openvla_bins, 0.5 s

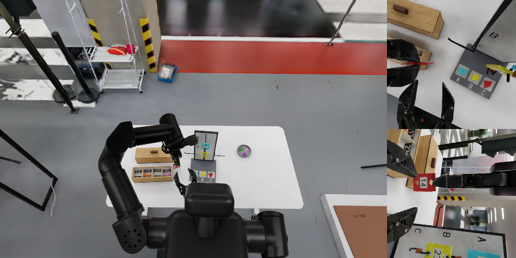R -63 240 1253, -31 -67 67, 95 -26 17, 62. L -99 195 1243, 0 56 83, 37 77 -52, 5. Camera 1324, 0 -57 -82

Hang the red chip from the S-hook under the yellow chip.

116 130 125 128 123 120 168 129 128 128 128 128 128 0
